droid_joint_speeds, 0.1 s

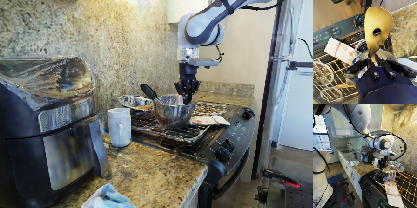R joints 107 -25 -124 -116 -23 124 15, 534 -202 138, -6 6 -100, 37 93 3, 18. Camera 220 542 335, 52 -82 -25, -84 -54 0

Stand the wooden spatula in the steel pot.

[0.00, 0.01, 0.01, -0.01, 0.00, 0.02, 0.01, 0.96]
